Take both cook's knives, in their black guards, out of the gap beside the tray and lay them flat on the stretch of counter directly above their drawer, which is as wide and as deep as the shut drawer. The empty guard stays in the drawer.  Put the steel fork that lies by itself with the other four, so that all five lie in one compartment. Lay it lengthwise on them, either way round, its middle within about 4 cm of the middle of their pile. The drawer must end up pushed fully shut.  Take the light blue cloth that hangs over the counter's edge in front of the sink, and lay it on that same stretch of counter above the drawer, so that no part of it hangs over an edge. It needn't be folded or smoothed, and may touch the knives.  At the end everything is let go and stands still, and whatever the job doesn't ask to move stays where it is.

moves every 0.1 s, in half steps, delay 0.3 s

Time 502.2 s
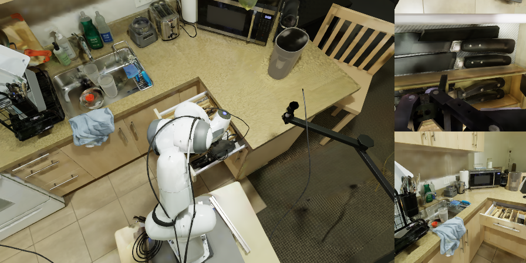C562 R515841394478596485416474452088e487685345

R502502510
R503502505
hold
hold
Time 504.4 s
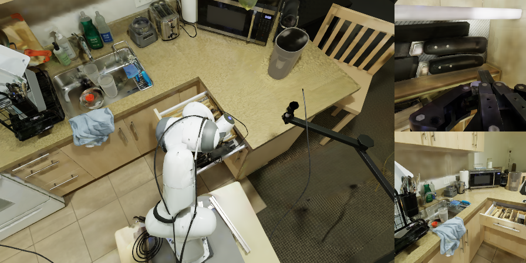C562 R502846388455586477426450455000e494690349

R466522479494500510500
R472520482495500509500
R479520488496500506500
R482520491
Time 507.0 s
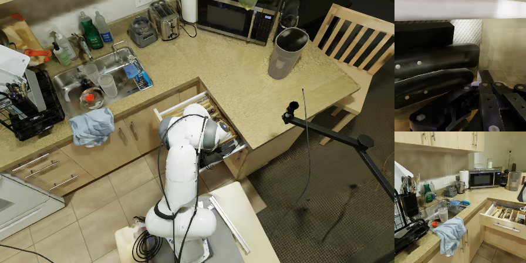C562 R491858383448582474430442457000e495699354

R535484508
R528464502
R520454495
R511444490
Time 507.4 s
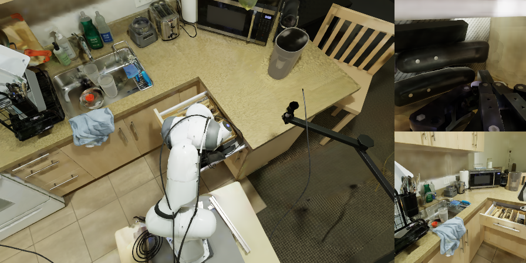C562 R495857386448582475430443457000e497699354

R506444488
R502446486
R499454483
R495460480493500499500
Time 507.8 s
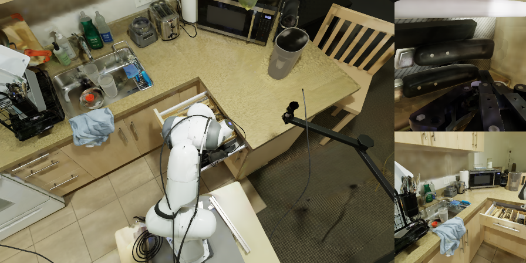C562 R498855388449582475430443456000e497698354

R495464480493500499500
R495466480493500499500
R495466480493500499500
R495466480493500499500
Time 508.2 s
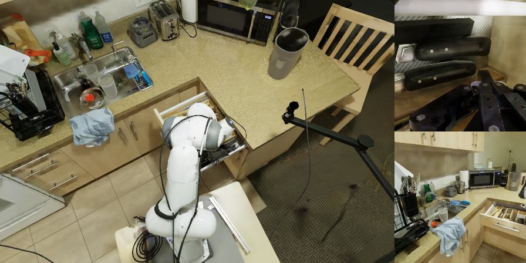C562 R499853388449582476430443456000e497697353

R497470484
R498478487
R498490492
R500500496
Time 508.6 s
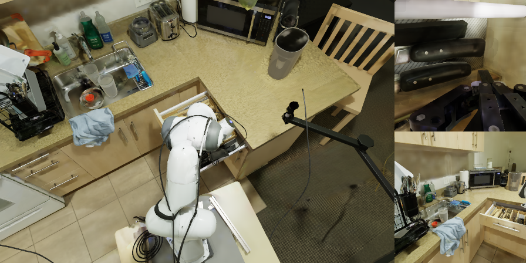C562 R498851387449582474430443457000e497696352

R501504497
R503506501
R504506503
R502506504
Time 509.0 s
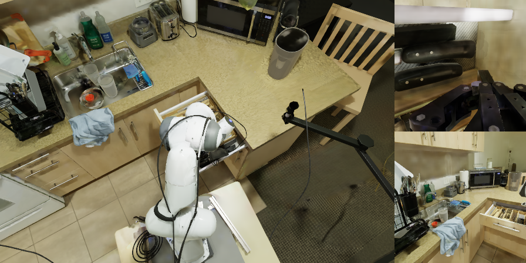C562 R498848385449582473430442457000e496693351

R502506504
R502506504
R502506504
R502506504
R502506504
R502506504
R502504504
R502504504
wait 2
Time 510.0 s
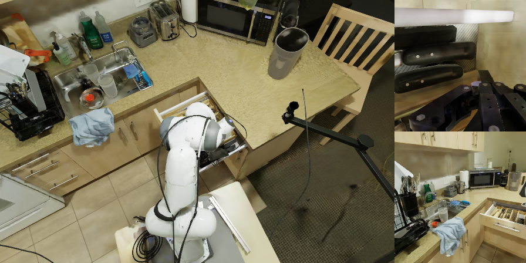C562 R498849385449582473430442458000e496694351

hold
hold
hold
R496498502497508499500
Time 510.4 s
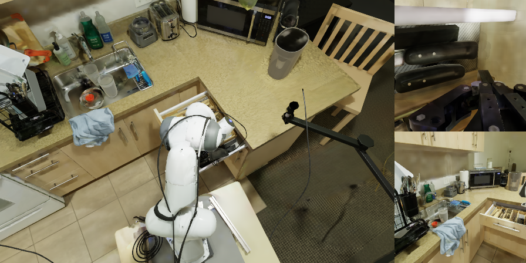C562 R498849386449582473430442458000e496694351

R495498503493516499500
R492496506486532498500
R488496508480544496500
R485494510476558496500
R483494510471566494500
R482494509468572493500
R481494507466574494500
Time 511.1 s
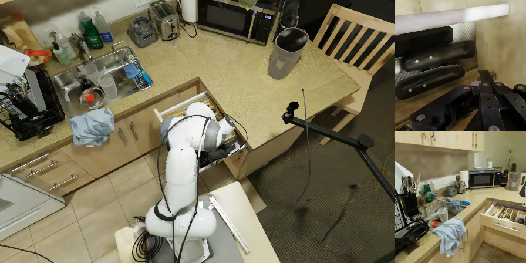C562 R497849386448581475424442472000e496694351

R480492505466576494540
R479492503465576492540
R479490503465576492540
R479490503464576490540
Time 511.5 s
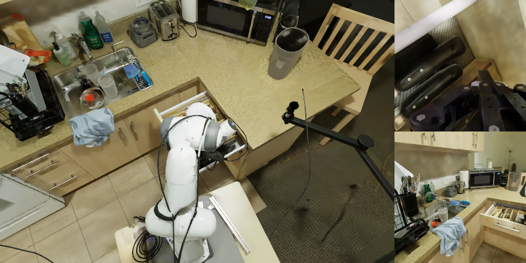C562 R496849389443580481418444509002e496694351

R482488504464576489540
R482486504465576488536
R484484503467574487528
R485482501468570489519
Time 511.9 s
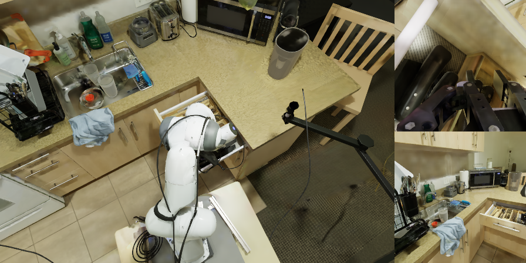C562 R493849390440579489427451548034e495694351

R488484497473562491510
R489484496478554491500
R491494495483540492500
R490504494488528494500
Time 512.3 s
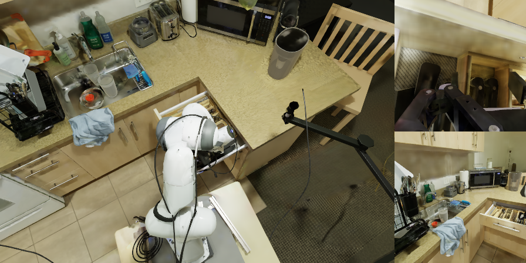C562 R491849392441581497450467580066e493693351

R491514495494518496500
R492524497496512495500
R489530501498508496500
R487534506498506496500
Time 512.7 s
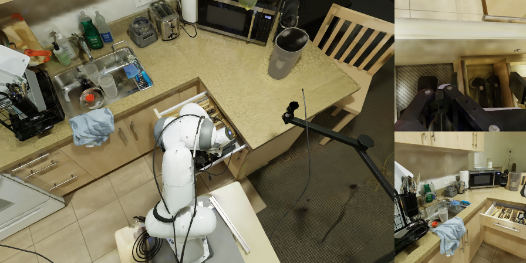C562 R490850393442582500462473588066e491692350

R487534510498504496500
R492532511
R495528509
R497526508500506496500
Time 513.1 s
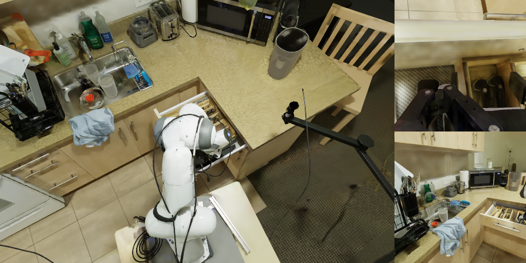C562 R489853393443582500463474589066e491694352

R496518506501506497500
R495514504
R497508504
R497506504
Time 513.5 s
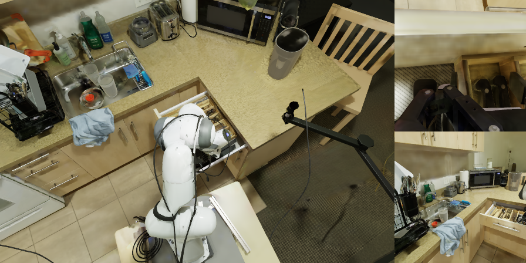C562 R489856393443582500463475589066e491697353

R497506504
R497506504
R498504501
hold
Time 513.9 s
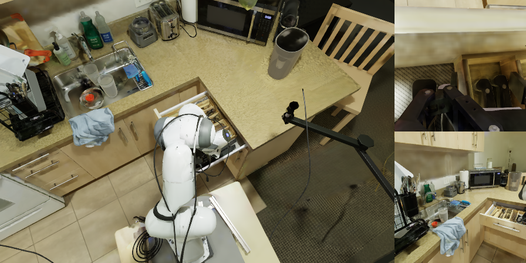C562 R489857394443582500464475590066e491697354

hold
hold
hold
hold
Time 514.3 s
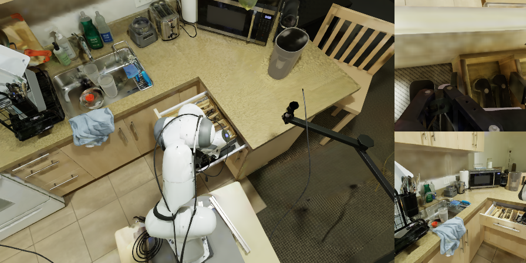C562 R488857394444583501465475590066e490698354

R507500501
R516502506
R532502511503500492500
R546504518508500485500
R559504523512498479500
R565502525515498475500
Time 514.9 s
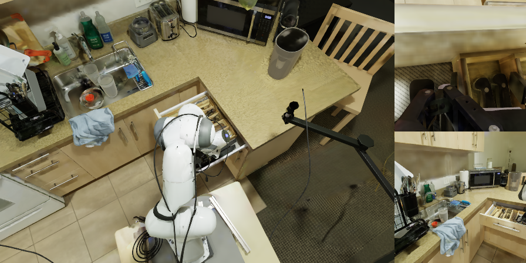C562 R489858395445583502464475590066e490698354

R567498524515500475500
R564496523517500474500
R562494519516500477500
R559492516512498479500
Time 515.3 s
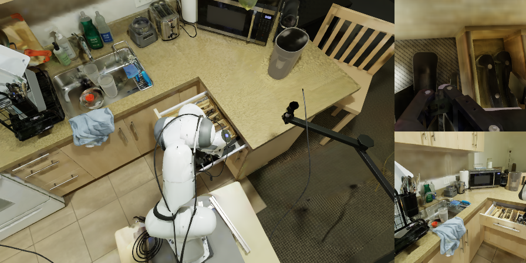C562 R497859397454588506461474588066e491698354

R557490513511498481500
R557490513511498481500
R559488512511498481500
R561484511511500481500
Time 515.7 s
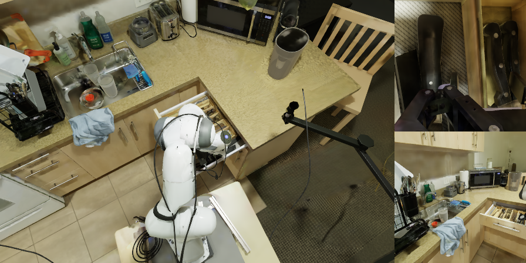C562 R506860400465593513458472587066e491698354

R548470508509500487500
R536456505506500493500
R531446505
R529438506
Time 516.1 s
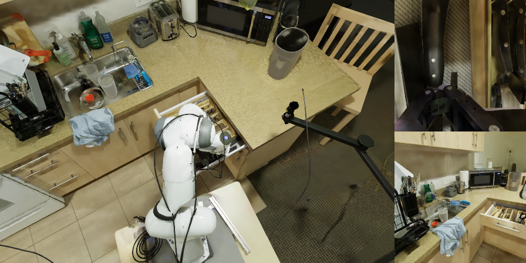C562 R513859402474595518456471585065e491697354

R548446513497498499500
R566458517
R578472520493500503500
R587482525494500505500
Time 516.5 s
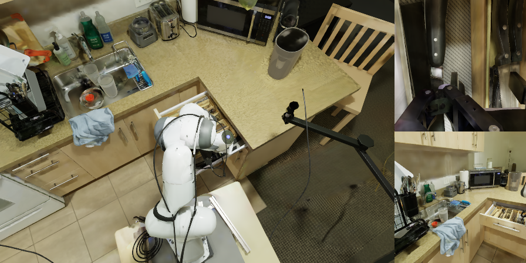C562 R519854403477595519454472584065e492695352

R581496521494500505465
R573510514494500505465
R556520507494500505468
R545524501492500506478
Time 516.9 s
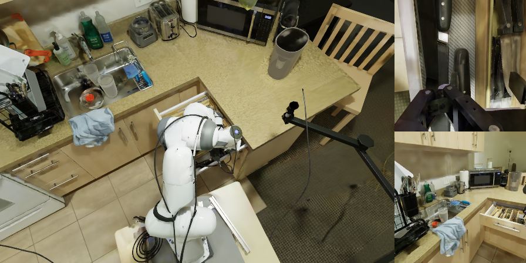C562 R531850406477596518454473584062e495694351

R531520501494500505487
R524514504494500505500
R515508504495500504500
R510502506496500506500
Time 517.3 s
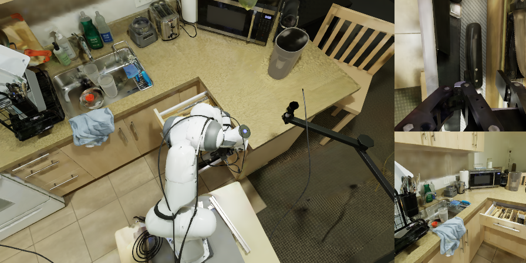C562 R539853405476596516454474585030e498697353

R507498506
R504496505
R506496504
R505496502
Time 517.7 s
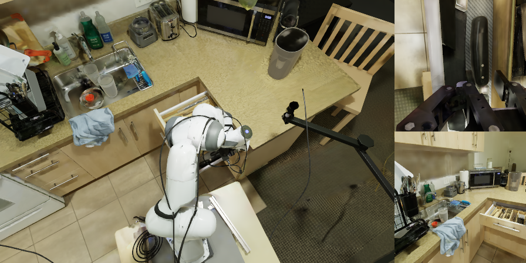C562 R540854406475596516454474585030e499699354

R505498502
R504500503
hold
hold
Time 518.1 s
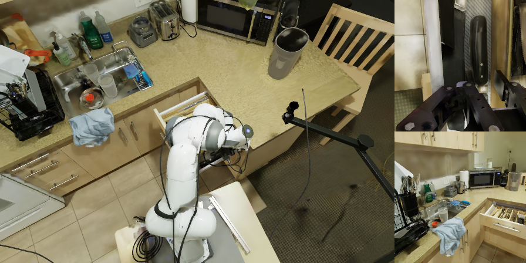C562 R540854406474595515455474585030e500699354

hold
hold
hold
hold
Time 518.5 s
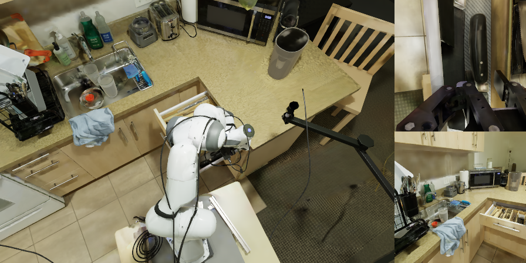C562 R541854406473595514455474586030e500700354

R498504505
R496508511
R494512516
R493516519
R492520521
R491522522
R492522520
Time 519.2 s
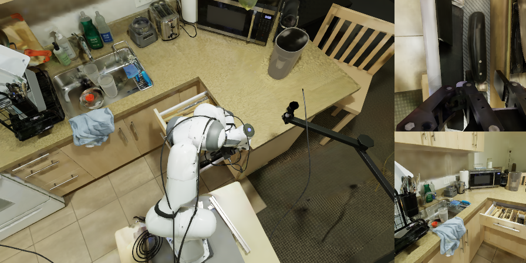C562 R541855407473595515455474586030e500701355

R492520520
R492518515
R493518512
R494516505
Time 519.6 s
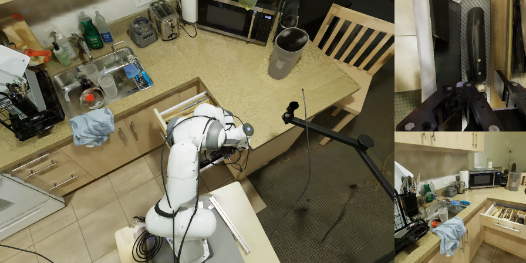C562 R541857409473595514455475586030e500703356

R496518502
R498518496
R501520493
R501520493499498494500
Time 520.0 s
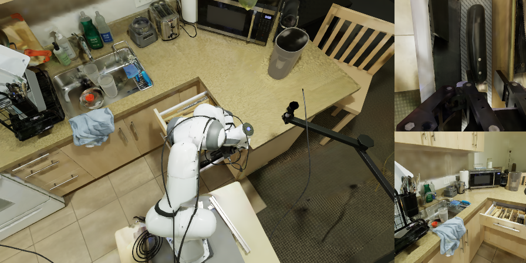C562 R541858409474595514455475586030e500704357

R503520492498494486500
R502520490494490478500
R502520490490486469500
R499516489491488471500
R499510489492490473500
R500506491495494480500
R498504492496494486500
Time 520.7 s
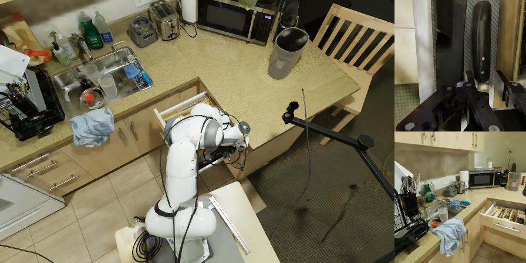C562 R541860409482598510448482584030e497705358

R498504492498496490500
R498504492498498492500
R498504492499500494500
R498502492
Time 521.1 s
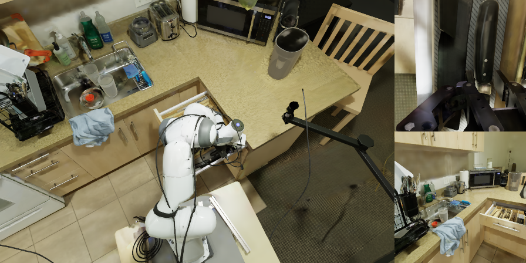C562 R541860409489599507445488582030e492706358

R498502492
R498502492
R499502494
R499502494
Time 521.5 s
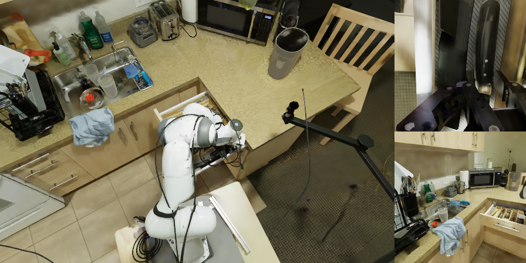C562 R541860409490599507444489582030e492706358

R499502494
R499502494
R500502496498500501469
R498502496498500501469
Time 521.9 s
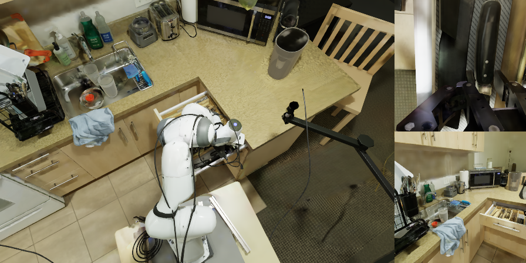C562 R541860409492599507444490582030e491706359

R496502497499500503473
R496500500499500503477
R496500500499500503477
R496500500499500503477
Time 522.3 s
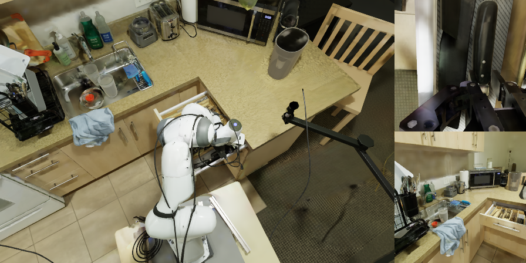C562 R541860408492599507444490582023e491706359

R497484499499502503490
R496468497499506503490
R496450495499508503490
R495434498501510502490
R477424493504508503490
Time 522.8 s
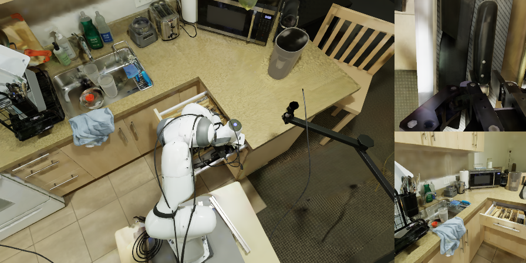C562 R541860408492599506445490583023e491706358

R459422484504506503490
R432428468503504505490
R413434457
R403438449
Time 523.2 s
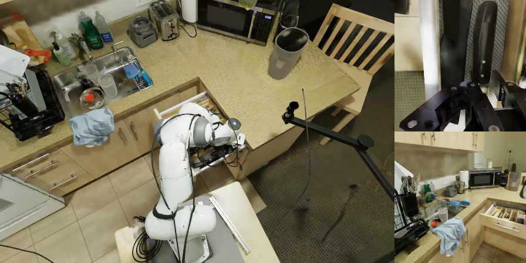C562 R541856407493600506449492585023e488703357

R395440446
R391436448507500501490
R394432449507500501490
R418398463508500503490
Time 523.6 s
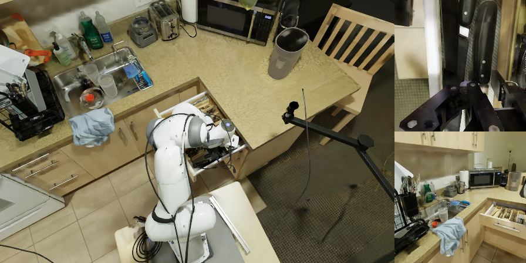C562 R529851400492600504449493586023e483695352

R441364477508500503490
R471324494510498502490
R486296502511498504490
R517304523509498509490
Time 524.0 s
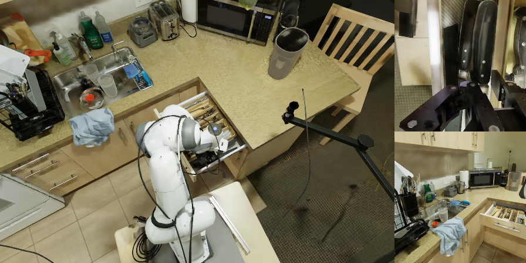C562 R515845391493600503448494585023e478685343

R540324538509498514490
R584378564507500514490
R618424586507502510490
R640460604503500505490
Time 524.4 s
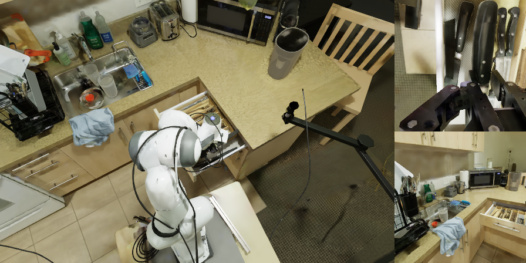C562 R517821394497600504446495584023e479671327

R653482618
R656496628
R654504633500494500490
R656506637501492502490
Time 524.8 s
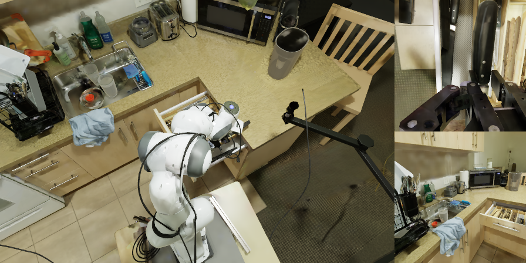C562 R536808404492599507449490586023e486671326

R656504637502492504490
R656502638502492504490
R656498638504494503490
R642506627504494505490
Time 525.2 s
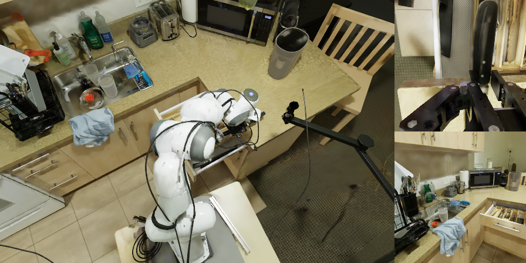C562 R559808419493600505449492586023e493683341

R627514619504494505490
R603526601504494505490
R586532588504494505490
R560530571504496505490
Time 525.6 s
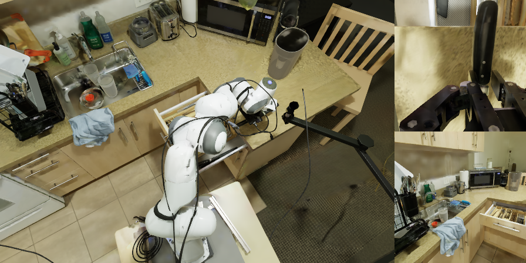C562 R577809432493600505449492585023e503696351

R544524559506498504490
R529510548506498504490
R519498540506498504490
R513486532506498504490
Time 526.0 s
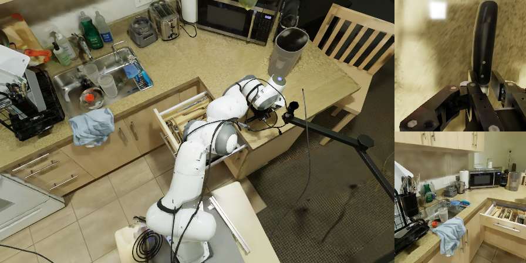C562 R589816440493600504447493585023e514711356

R508480527506500504490
R507476523507500506490
R508476521507500506490
R507476519507500506490
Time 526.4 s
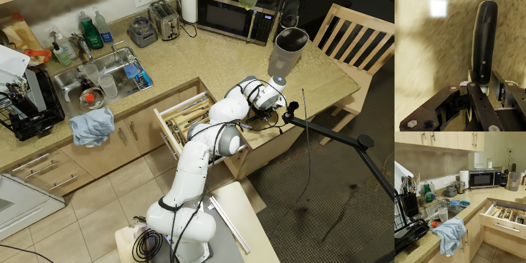C562 R591820443493600504447493584023e517718357

R507478519507500506490
R505482515504500505490
R505488511
R501496506
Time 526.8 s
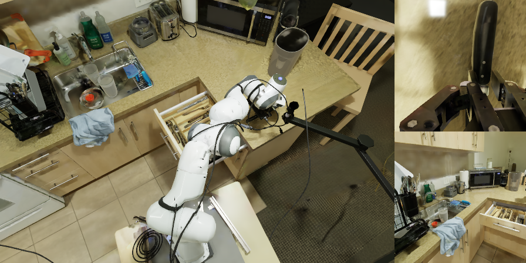C562 R592819444493600505447492584023e517718357

R499502503
R496504502
R497502499
hold
